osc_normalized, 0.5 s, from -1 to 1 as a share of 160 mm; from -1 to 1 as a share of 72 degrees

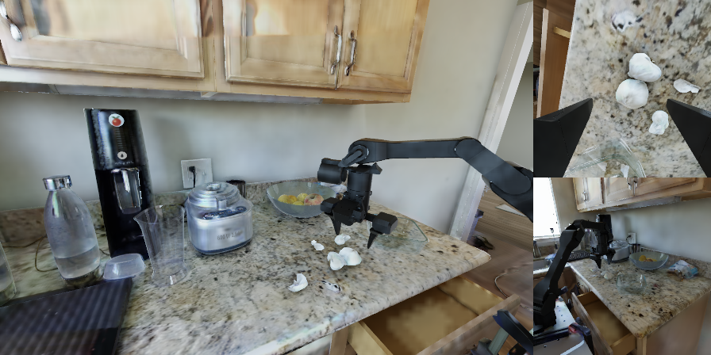R 383 238 97, -2 -2 -100, 94 34 -3, 85. Camera 4 661 422, 88 -37 -29, -39 -92 2

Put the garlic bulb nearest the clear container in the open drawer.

[0.095, -0.096, -0.286, 0.003, 0.003, 0.143, -1.00]
